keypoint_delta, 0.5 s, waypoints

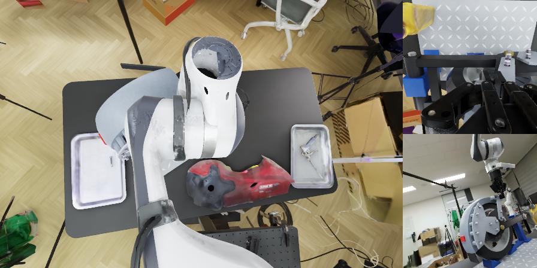R 29 565 165, -5 100 6, -84 -1 -55, 13. Camera 904, 13 98 17, 99 -13 0

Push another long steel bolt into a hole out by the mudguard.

R498500503493500493510500504
